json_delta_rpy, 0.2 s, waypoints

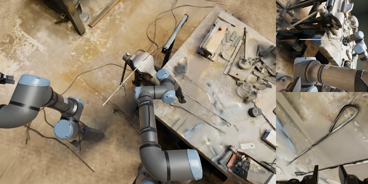R 597 -212 98, 7 -62 -78, 68 60 -42, 37. L 91 613 390, 48 -72 -50, 23 -45 86, 88. Camera 195 -110 1311, 22 15 -96, 56 -83 0

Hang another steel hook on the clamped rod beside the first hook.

{"right": {"position": {"x": 122.0, "y": -2.6, "z": -40.0}, "rotation": {"roll": 19.9, "pitch": -3.0, "yaw": -27.3}, "grip": 0.42}, "left": {"position": {"x": 0.0, "y": -0.3, "z": -0.7}, "rotation": {"roll": -0.1, "pitch": -0.3, "yaw": -0.2}}}
